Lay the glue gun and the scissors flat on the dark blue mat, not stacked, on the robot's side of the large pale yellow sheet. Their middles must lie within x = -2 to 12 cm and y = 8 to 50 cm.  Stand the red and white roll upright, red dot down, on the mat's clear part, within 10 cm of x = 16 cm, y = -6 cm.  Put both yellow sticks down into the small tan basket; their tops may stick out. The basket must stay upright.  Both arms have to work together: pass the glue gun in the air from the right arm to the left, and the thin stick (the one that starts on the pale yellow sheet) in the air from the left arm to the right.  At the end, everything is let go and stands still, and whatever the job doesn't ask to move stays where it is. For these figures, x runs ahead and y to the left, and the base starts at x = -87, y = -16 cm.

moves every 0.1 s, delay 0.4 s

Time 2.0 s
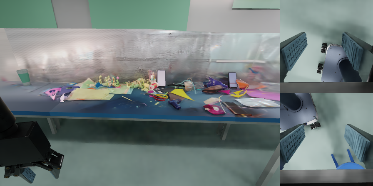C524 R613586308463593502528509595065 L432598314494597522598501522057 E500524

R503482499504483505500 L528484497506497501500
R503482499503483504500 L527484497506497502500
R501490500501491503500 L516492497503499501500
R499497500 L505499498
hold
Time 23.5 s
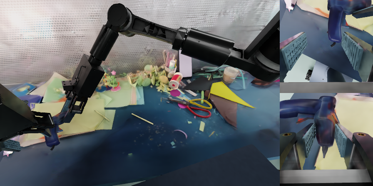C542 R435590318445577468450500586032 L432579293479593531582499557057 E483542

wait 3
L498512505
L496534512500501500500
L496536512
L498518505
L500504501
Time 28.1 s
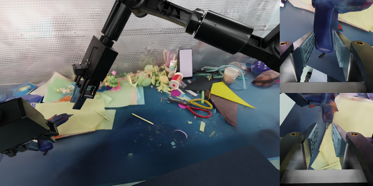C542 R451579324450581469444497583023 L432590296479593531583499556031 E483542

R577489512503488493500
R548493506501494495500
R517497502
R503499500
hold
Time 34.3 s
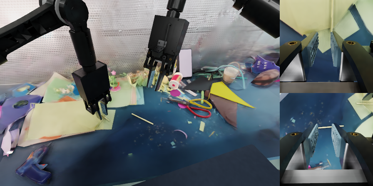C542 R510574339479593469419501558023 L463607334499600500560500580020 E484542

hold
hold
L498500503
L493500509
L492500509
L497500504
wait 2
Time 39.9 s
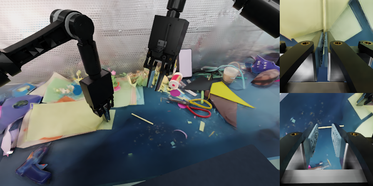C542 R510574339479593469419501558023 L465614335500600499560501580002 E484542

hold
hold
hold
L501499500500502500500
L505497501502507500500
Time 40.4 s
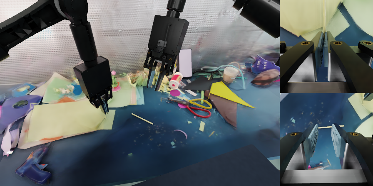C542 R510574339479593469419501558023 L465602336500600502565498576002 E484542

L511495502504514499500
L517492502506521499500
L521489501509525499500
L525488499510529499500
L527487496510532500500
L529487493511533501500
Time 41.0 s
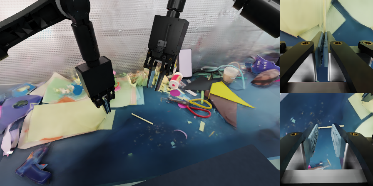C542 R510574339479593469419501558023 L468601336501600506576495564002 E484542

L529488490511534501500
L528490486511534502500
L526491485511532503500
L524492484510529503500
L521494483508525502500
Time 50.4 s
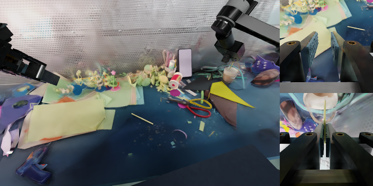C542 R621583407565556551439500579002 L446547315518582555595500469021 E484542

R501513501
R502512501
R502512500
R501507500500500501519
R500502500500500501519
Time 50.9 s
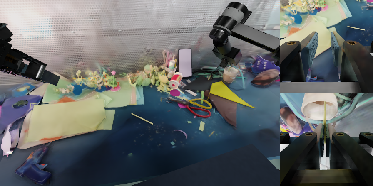C542 R622590408565556551439500579002 L446547315518582555595500469021 E484542

R500500500500500500515
hold
hold
hold
hold
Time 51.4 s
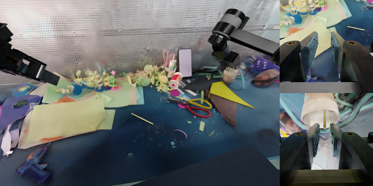C542 R623593408565557551439500579018 L446547315518582555595500469021 E484542

R500480500
R500460500
R485460485501505507530
R471468470501509515530
R466469467501509516521
R466468467501509516505
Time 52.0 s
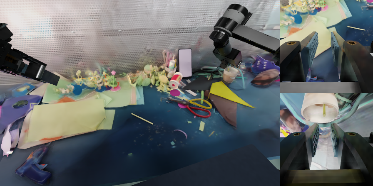C542 R623588408565557551439500579019 L446547315518582555595500469021 E484542

R480481481500504509500
R495495496
hold
hold
R499502499500501501500
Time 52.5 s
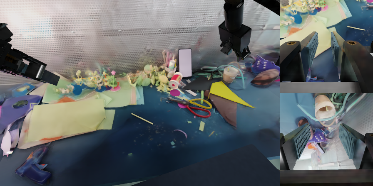C542 R609571394556571543453485587048 L446547315518582555595500469021 E484542

R495507497500502504500
R490515494500503507500
R487522490500506510500
R482526486500508513500
R478529482499509515500
R475532478498511517500
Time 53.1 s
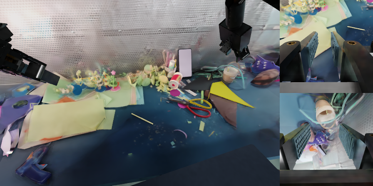C542 R607573392554574541456483588048 L446547315518582555595500469021 E484542

R473532474497513518500
R471530471496514518500
R470528468495515518500
R470525466494516517500
R471521466493517515500
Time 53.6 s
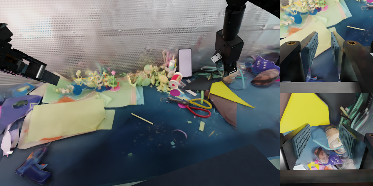C542 R595588383538587532480474595048 L446547315518582555595500469021 E484542

R473516467492516514500
R475512469492515512500
R478509473493513510500
R482507477494510508500
R488504483495508505500
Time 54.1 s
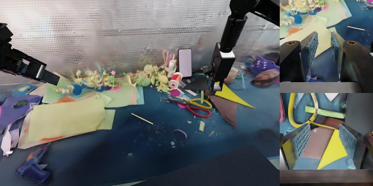C542 R579601365515598514518484597048 L446547315518582555595500469021 E484542

R493502491497505503500
R497501497
hold
hold
hold
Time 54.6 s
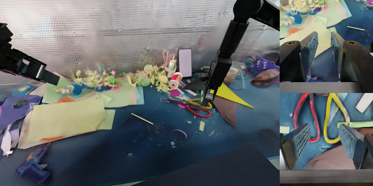C542 R570605353501600501539499592048 L446547315518582555595500469021 E484542

hold
R498503499
R497507498
R496508499
R496508499
R498510499
R500512500
R500513500
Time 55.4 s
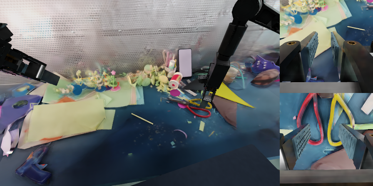C542 R568607352500600500540500592048 L446547315518582555595500469021 E484542

R500513499
R500507500
R500502500500500500460
R501500500500500500460
R501500500500500500464
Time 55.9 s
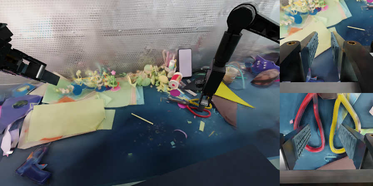C542 R567613351500600500540500592048 L446547315518582555595500469021 E484542

R500500500500499500472
R500500500500499500472
R500500500500500499472
R496477498
R491455495
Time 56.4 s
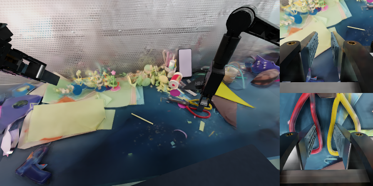C542 R567614351500600500540500592029 L446547315518582555595500469021 E484542

R493470497
R498492500
hold
hold
R497500500
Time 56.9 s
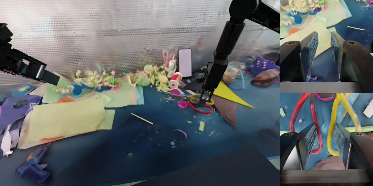C542 R565604350501600500540499592029 L446547315518582555595500469021 E484542

R489498500500498500490
R478496500501495501490
R466496500501493501490
R456495498501491500490
R448495493501489500490
R441496487501488500490
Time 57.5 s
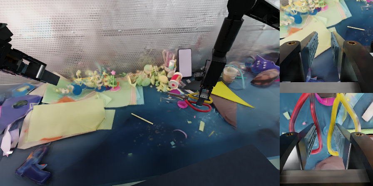C542 R562603350501600501538499593029 L446547315518582555595500469021 E484542

R437497481501488500490
R434499475501487500490
R433501468500486500490
R434504461500486499490
R437507456500487499490
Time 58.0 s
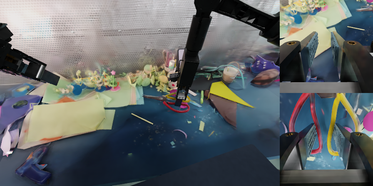C542 R535601347500600502520498598029 L446547315518582555595500469021 E484542

R443509452499488499490
R450510451499488499490
R457511452499489499490
R465511455499491499490
R473510462500493500490
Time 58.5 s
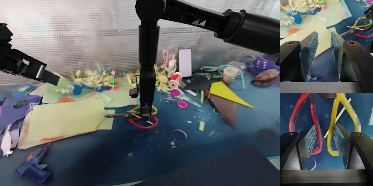C542 R501602327499600502496498600029 L446547315518582555595500469021 E483542

R482508472500495500490
R490505483500497499490
R496502494
hold
hold
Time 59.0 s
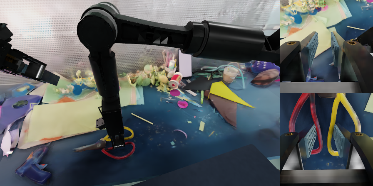C542 R481608304500600501480499598029 L446547315518582555595500469021 E483542

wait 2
R500503500
R500505500
R500506500499500501490
R500507500
R500508500
R500508500
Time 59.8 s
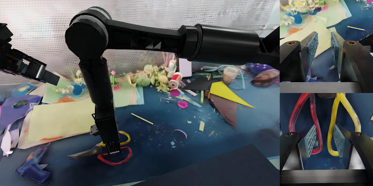C542 R479609302501600501478499598029 L446547315518582555595500469021 E483542

R500508500
R500508500
R500505500500500500515
R500501500500500500515
R500500500500500500514
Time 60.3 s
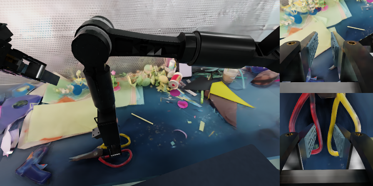C542 R479613302500600500478500597029 L446547315518582555595500469021 E483542

R500500500500500500507
hold
hold
hold
R500479500500500500481
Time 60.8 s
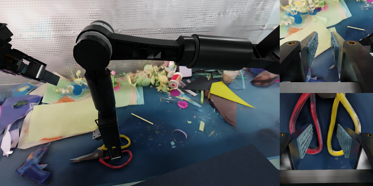C542 R479615302500600500478500597041 L446547315518582555595500469021 E483542

R500458500500500500481
R500472501500500500487
R500493500
hold
hold
hold
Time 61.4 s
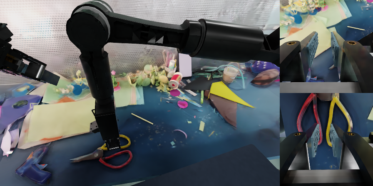C542 R479605302499600500479500598018 L446547315518582555595500469021 E483542

R503501505500503500500
R513501519500511500500
R525503534500520500500
R536506544500527501500
R544510547500531501500
R548513546500532500500
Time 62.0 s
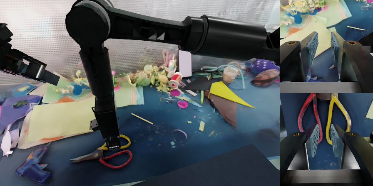C542 R481604303500600500482500598020 L446547315518582555595500469021 E483542

R547514538500530499500
R539513528500524499500
R525508516500514500500
R510503506500505500500
R502501501
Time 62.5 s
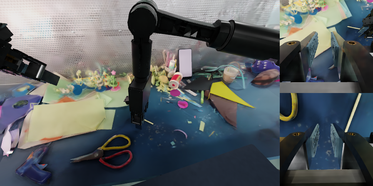C542 R502609326499600501536500593020 L446547315518582555595500469021 E483542

hold
hold
hold
R499500500499500500496
R498501500
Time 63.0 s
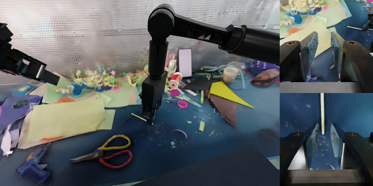C542 R511612332500600501552499585020 L446547315518582555595500469021 E483542

R498501500
R498501499
R498501500
R497501500
R497501499
R498501499
R498501500
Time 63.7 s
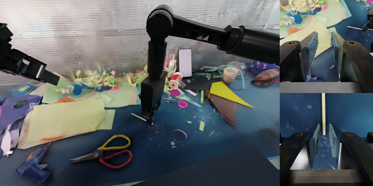C542 R510612332500600500552500585015 L446547315518582555595500469021 E483542

R499502500
hold
R500501500
R499502500
hold
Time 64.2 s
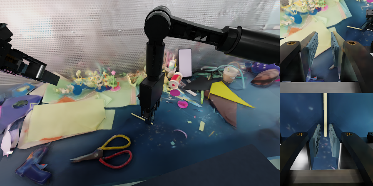C542 R509613332500600500552500585015 L446547315518582555595500469021 E483542

R500502500
hold
R500501500
R499501499
R499502500
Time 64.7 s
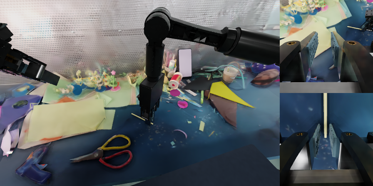C542 R509614332500600500552500585015 L446547315518582555595500469021 E483542

hold
R500502500
hold
R500501500
R500501500
R500502500
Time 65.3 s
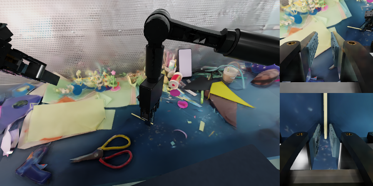C542 R509615332500600500552500585015 L446547315518582555595500469021 E483542

R500502500
R500500500
hold
hold
R500499500
R500498500
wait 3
R500500500500500500491
R500500499500500500491
hold
R500499500500500500505
hold
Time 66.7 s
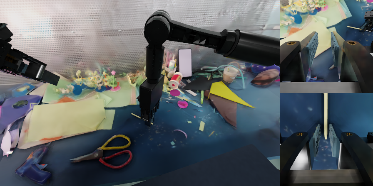C542 R509615332500600500552500585013 L446547315518582555595500469021 E483542

hold
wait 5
R500499500500500500519
R500499500500500500519
R500495500500500500514
R500491500
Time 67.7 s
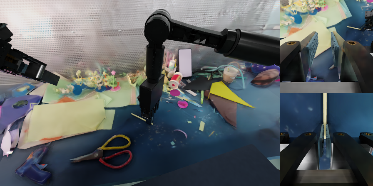C542 R509615332500600500552500585003 L446547315518582555595500469021 E483542

R500494500
R500498500
hold
hold
R499500500500500500495
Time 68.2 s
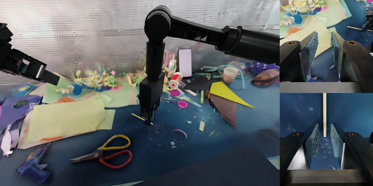C542 R509612332500600500553500585020 L446547315518582555595500469021 E483542

R498501501500500500495
R498502501
R498502500
R498501500
R498501501
R499502501
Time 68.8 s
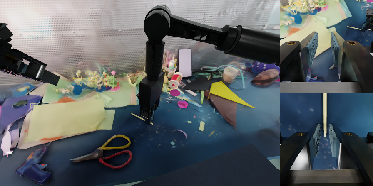C542 R509612332500600500553500585015 L446547315518582555595500469021 E483542

R499502500
R500502500
hold
R500501500
R499502500
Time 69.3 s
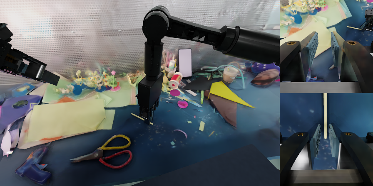C542 R508613332500600500553500585014 L446547315518582555595500469021 E483542

R499502500
R500502500
hold
R500501500
R500502501
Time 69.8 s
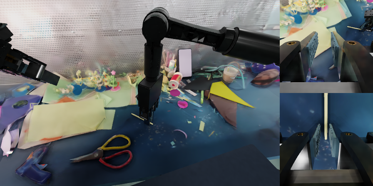C542 R508614332500600500552500585014 L446547315518582555595500469021 E483542

R500502500
R500502500
hold
R500501500
R499502500
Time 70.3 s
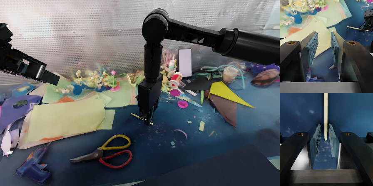C542 R508614332500600500552500585014 L446547315518582555595500469021 E483542

R499502500
R500502500
R500500500
hold
hold
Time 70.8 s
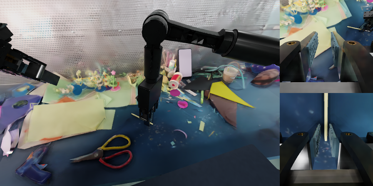C542 R508615332500600500552500585014 L446547315518582555595500469021 E483542

hold
R500501500
R500502500
R500501500500500500492
R500501500500500500492
R500500500500500500495
hold
R500498500
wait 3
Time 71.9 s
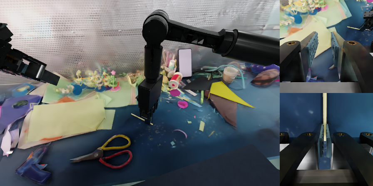C542 R508615332500600500552500585003 L446547315518582555595500469021 E483542

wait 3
R500501500
hold
R500501500
R500502500
hold
R500501500
R500502500
R500502500
R500500500
hold
hold
R500499500
R500498500
hold
R508486505502497498500
R515473509504494495500
R527469518507491492496
R536469524509489490500
R540468527509489489500
R540469527509488489509
R539469527509488489500
R540468527509489489500
